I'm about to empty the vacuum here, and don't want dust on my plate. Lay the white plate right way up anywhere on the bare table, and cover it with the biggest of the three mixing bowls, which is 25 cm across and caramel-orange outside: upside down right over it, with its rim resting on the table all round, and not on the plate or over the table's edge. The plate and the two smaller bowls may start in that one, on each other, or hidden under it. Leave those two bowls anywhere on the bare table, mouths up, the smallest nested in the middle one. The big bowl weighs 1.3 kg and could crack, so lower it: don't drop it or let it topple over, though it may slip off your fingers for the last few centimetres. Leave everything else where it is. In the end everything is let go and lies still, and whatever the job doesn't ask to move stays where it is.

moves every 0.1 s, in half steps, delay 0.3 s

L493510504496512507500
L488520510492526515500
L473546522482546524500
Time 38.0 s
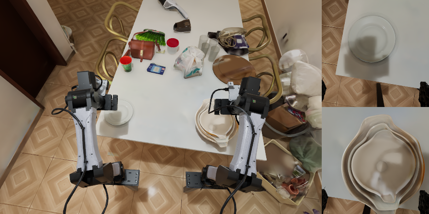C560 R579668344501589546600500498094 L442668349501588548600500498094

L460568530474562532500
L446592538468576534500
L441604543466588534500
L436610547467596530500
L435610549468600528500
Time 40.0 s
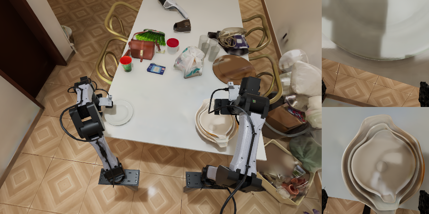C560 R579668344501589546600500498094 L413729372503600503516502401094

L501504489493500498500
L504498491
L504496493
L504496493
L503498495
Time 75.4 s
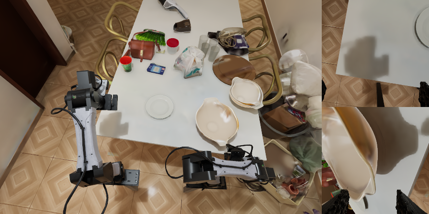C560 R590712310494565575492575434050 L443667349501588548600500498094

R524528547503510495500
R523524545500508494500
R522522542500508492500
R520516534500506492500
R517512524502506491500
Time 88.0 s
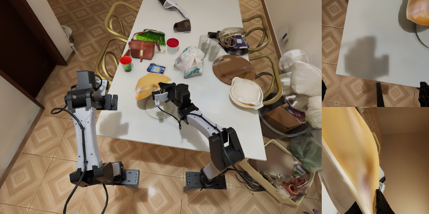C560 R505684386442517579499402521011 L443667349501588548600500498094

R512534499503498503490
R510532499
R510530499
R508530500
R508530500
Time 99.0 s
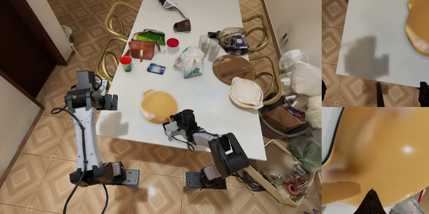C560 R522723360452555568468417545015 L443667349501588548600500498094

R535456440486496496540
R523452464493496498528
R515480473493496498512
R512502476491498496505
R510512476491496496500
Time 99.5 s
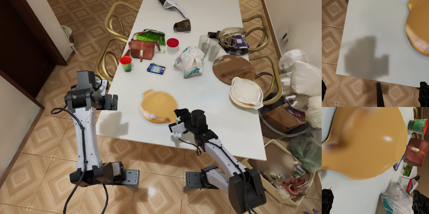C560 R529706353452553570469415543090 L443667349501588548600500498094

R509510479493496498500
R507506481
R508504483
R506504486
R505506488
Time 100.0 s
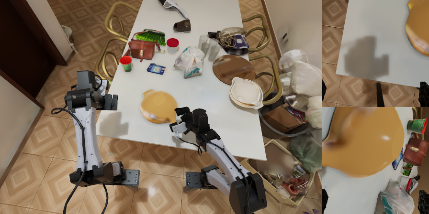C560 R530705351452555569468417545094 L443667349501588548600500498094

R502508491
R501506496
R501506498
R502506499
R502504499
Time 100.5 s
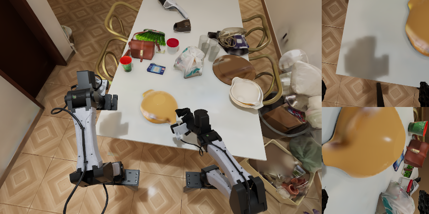C560 R530705350451556567467417545094 L443667349501588548600500498094

R502504499
R500504500
R500504500
R500504500
R500504500
R500504500
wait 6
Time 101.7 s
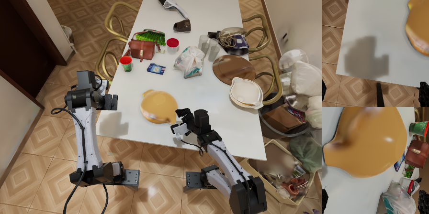C560 R530705349451556567467417546094 L443667349501588548600500498094

hold
hold
hold
hold
hold
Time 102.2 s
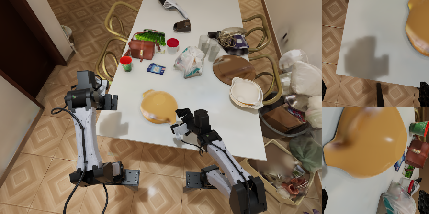C560 R530705349451556567467417546094 L443667349501588548600500498094

hold
hold
hold
hold
hold
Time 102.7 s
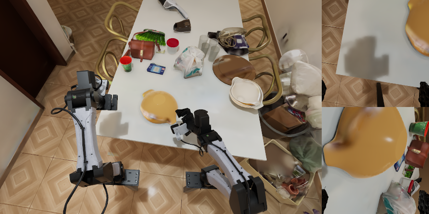C560 R530705349451556567467417546094 L443667349501588548600500498094

done
